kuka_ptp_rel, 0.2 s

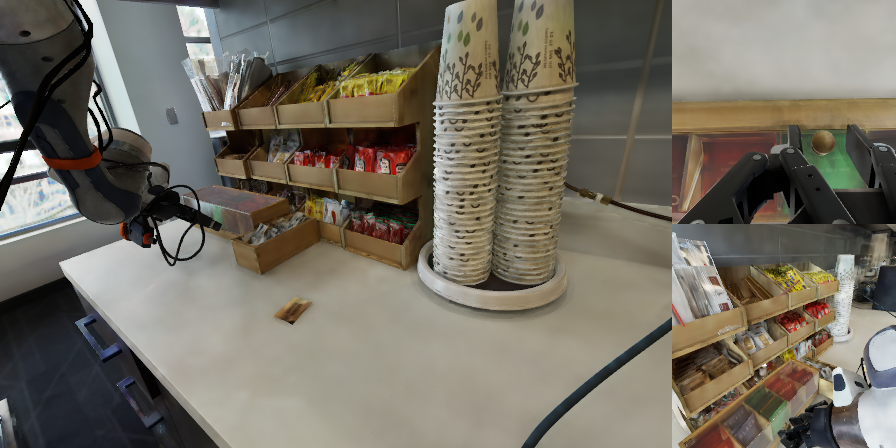R joints -26 28 58 -130 -114 138 121, 564 289 42, 73 0 -68, 1 100 1, 40. Camera 208 -504 329, 66 65 -38, 66 -75 -12

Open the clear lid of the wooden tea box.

PTP_REL {A1 0.07, A2 0.01, A3 -0.04, A4 -0.11, A5 -0.51, A6 -0.17, A7 0.41}
GRIP(0.0)
